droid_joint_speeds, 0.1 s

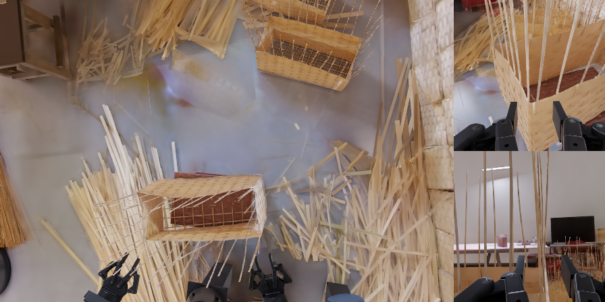R joints 19 -117 -136 161 17 -87, 298 58 255, 90 32 29, 34 -94 -2, 38. L joints 151 -112 147 -146 -149 64, 228 488 248, 84 -26 -48, -28 -96 2, 38. Camera 633 25 1263, -2 18 -98, 10 -98 -18

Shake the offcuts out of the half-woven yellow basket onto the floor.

done
